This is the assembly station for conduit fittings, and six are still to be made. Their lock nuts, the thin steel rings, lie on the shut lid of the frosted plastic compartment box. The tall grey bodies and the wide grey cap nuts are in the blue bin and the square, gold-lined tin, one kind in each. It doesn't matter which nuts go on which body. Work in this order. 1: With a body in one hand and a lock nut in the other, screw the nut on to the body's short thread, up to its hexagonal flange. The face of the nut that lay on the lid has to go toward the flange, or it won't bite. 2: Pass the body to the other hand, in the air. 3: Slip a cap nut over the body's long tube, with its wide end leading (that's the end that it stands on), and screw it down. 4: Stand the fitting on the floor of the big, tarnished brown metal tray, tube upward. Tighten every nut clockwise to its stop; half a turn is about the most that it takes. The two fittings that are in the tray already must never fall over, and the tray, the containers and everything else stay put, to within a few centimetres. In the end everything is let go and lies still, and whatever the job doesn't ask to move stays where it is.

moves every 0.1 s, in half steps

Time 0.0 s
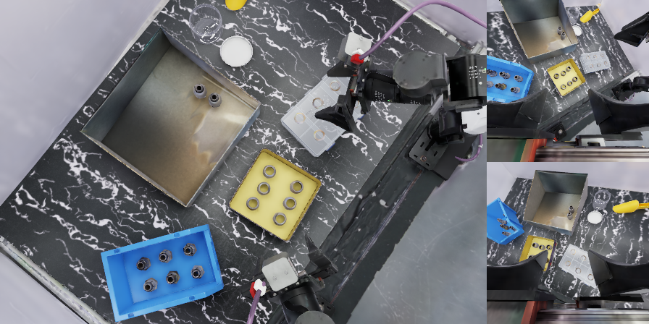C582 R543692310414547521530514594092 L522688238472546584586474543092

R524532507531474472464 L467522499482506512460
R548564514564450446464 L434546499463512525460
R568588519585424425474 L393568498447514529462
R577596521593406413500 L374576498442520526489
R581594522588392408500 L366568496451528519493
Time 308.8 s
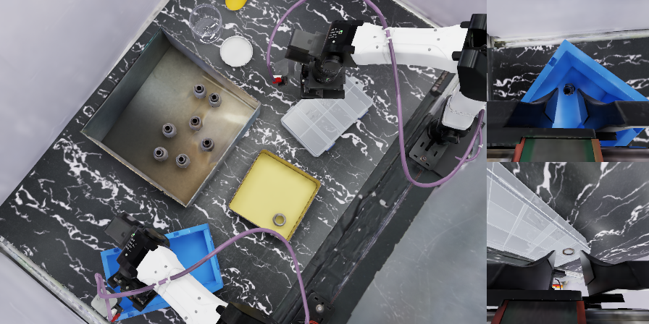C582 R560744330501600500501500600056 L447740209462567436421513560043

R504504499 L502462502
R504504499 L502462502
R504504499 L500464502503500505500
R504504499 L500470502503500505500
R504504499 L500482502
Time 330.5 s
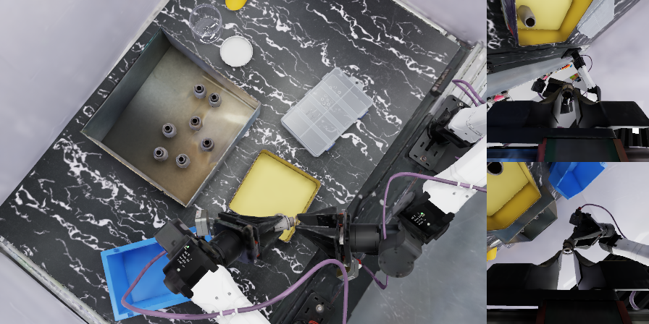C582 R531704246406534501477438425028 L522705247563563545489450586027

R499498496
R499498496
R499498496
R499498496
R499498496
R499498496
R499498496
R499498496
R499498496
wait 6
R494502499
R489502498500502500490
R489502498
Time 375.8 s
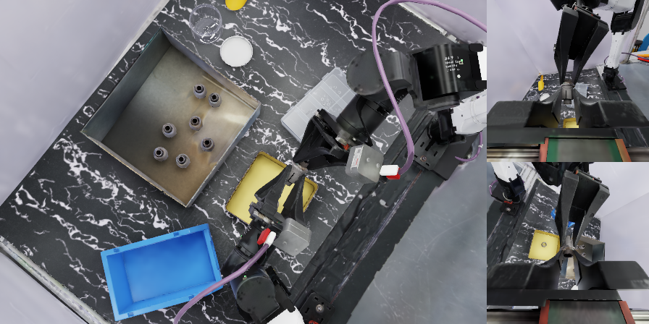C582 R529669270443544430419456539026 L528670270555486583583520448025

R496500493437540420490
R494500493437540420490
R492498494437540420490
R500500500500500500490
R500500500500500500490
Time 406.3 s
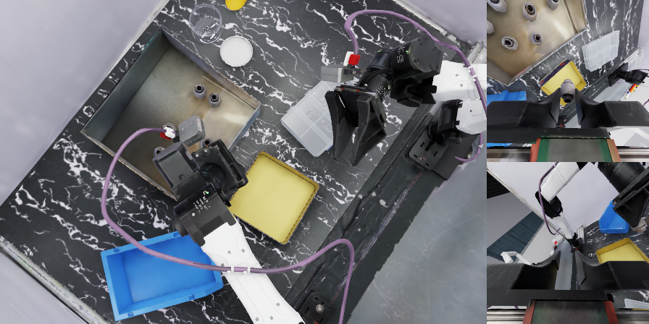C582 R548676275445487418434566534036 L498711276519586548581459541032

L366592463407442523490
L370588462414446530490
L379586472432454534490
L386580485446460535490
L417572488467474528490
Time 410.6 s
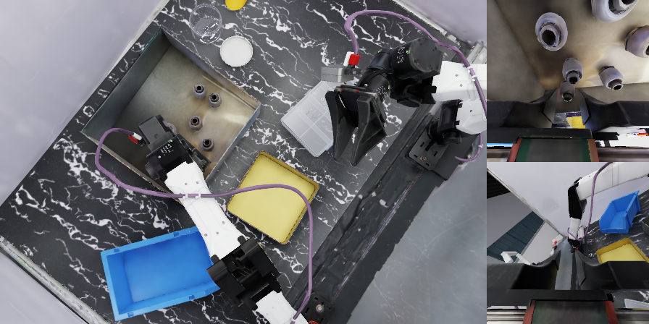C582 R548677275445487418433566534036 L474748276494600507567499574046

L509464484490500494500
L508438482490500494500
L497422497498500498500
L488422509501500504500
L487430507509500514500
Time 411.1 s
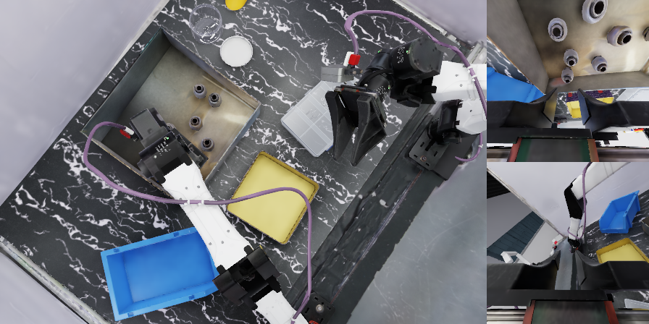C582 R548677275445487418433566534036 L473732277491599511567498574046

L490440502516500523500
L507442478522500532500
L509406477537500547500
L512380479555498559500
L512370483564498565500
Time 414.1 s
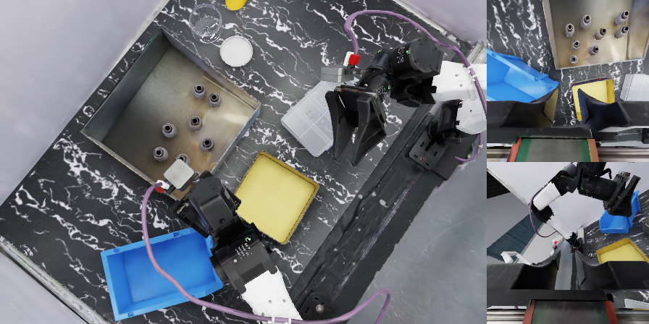C582 R548677275445487418433566534036 L484711259456580541567499574046

done
